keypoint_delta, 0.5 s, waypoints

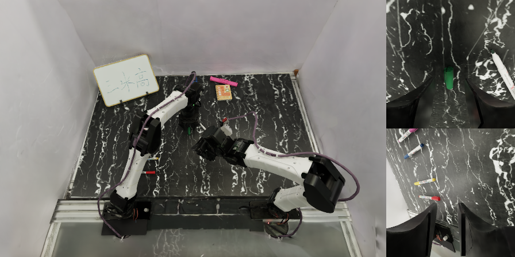R -9 825 391, -44 70 56, 69 66 -28, 30. L -48 926 563, -1 99 15, 100 1 1, 40. Camera 954, -3 86 51, 100 3 0

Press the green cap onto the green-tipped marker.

R500500500500500500501500501 L498515501497499502506499501
